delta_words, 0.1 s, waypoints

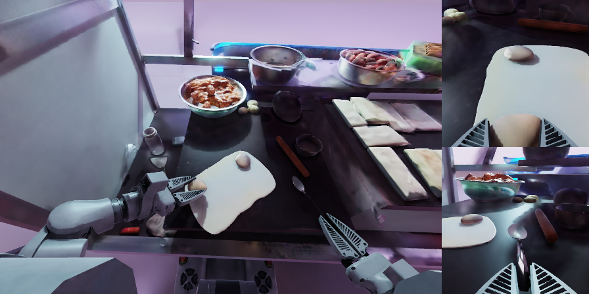R 329 537 150, -31 23 92, 95 -1 32, 15. L -88 538 268, 67 53 52, 62 0 -79, 53. Base. Head 0 50. Camera 580, 0 77 64, 100 0 0

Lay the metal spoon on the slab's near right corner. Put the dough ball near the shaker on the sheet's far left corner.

R right 2 down 2 near 6 close 5 L right 1 near 1 tipaway 0 close 4
